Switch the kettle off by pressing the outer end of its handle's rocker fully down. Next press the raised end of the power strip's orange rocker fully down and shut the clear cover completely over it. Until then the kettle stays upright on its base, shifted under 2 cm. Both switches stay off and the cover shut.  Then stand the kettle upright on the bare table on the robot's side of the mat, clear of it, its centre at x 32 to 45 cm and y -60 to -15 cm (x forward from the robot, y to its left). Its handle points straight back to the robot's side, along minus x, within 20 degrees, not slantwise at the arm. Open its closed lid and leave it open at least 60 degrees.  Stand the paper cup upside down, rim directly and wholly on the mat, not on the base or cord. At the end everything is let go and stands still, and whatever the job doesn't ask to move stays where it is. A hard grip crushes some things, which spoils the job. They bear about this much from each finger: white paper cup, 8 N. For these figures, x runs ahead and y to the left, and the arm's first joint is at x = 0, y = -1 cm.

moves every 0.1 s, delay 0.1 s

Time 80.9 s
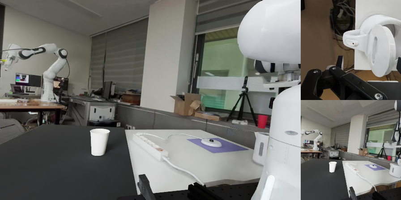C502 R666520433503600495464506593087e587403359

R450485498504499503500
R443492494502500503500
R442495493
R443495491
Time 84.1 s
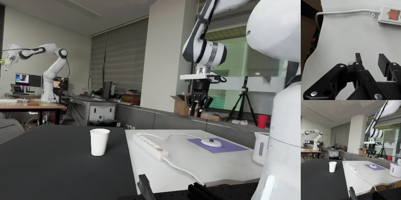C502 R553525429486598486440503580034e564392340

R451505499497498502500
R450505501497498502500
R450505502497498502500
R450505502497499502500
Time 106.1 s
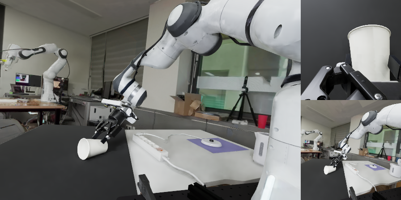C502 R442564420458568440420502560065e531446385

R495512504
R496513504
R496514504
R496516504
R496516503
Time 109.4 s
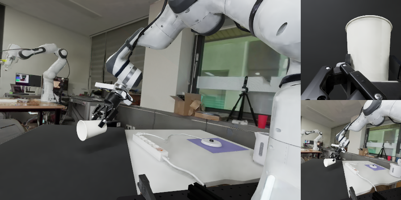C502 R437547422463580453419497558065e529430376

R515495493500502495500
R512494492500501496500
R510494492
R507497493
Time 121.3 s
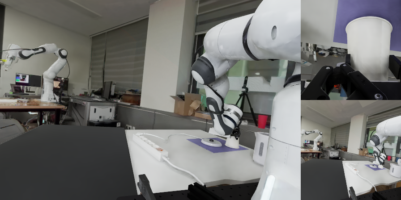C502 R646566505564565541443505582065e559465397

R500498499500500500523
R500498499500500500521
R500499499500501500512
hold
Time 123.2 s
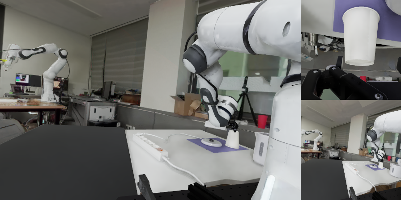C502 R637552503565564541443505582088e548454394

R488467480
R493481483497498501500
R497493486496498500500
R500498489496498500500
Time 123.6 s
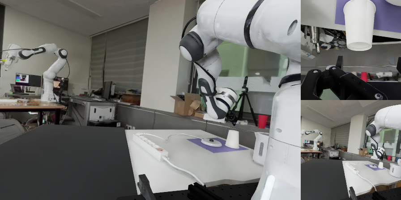C502 R633542500565564541444503583088e544445390

R499500492497498499500
R498499494497498499500
R498498496498498500500
R498497497
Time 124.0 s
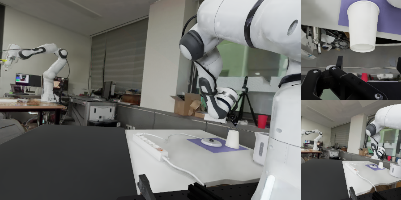C502 R633543498565565540444505583088e544444390

R499497499
hold
hold
R499502501
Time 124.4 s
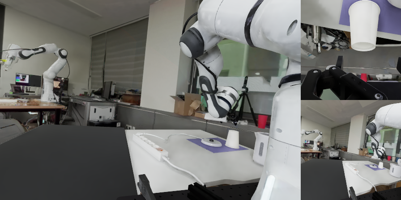C502 R633541497564565540443506582088e544443389

R499503501
R499502501
hold
hold
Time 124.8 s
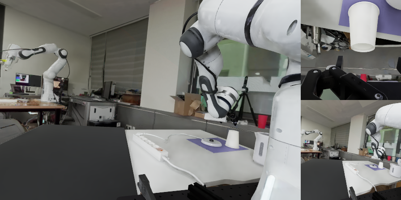C502 R633542497564565540443506582088e544442389

hold
hold
hold
hold
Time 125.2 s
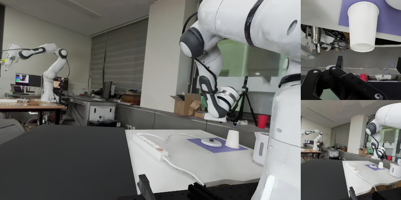C502 R633542497564565540443506582088e544442389

hold
hold
hold
hold
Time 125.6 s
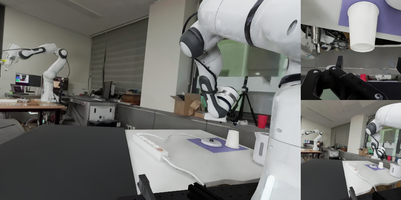C502 R633542497564565540443506582088e544442389

hold
hold
hold
hold
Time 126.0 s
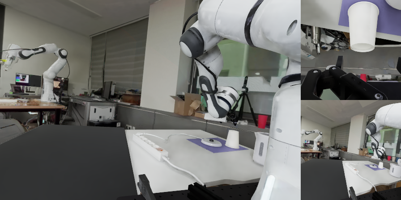C502 R633542497564565540443505582088e544442389

done
